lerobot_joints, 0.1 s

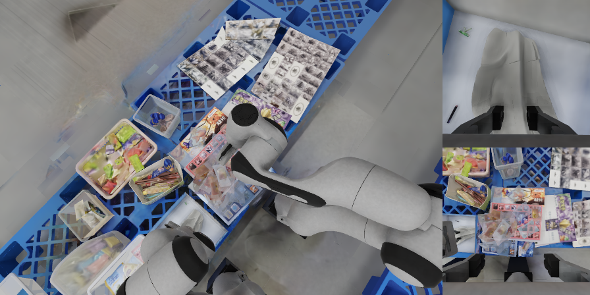R joints 1 -39 0 -159 1 120 46, 329 -221 378, 1 1 -100, -1 -100 -1, 78. L joints -3 32 -13 -165 -22 198 132, 285 172 35, 1 0 -100, -98 -18 -1, 29. Camera 218 8 1235, 17 -21 -96, -78 -62 0
{"right_j1.pos": 0.9, "right_j2.pos": -39.3, "right_j3.pos": 0.1, "right_j4.pos": -158.6, "right_j5.pos": 1.1, "right_j6.pos": 119.9, "right_j7.pos": 45.9, "right_grip.pos": 100, "left_j1.pos": -3.0, "left_j2.pos": 31.7, "left_j3.pos": -12.7, "left_j4.pos": -165.3, "left_j5.pos": -22.1, "left_j6.pos": 198.2, "left_j7.pos": 131.6, "left_grip.pos": 37}

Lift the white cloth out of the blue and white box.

{"right_j1.pos": 0.9, "right_j2.pos": -39.3, "right_j3.pos": 0.1, "right_j4.pos": -158.6, "right_j5.pos": 1.1, "right_j6.pos": 119.9, "right_j7.pos": 45.9, "right_grip.pos": 100, "left_j1.pos": -3.0, "left_j2.pos": 33.5, "left_j3.pos": -12.6, "left_j4.pos": -164.5, "left_j5.pos": -22.1, "left_j6.pos": 198.8, "left_j7.pos": 131.4, "left_grip.pos": 18}
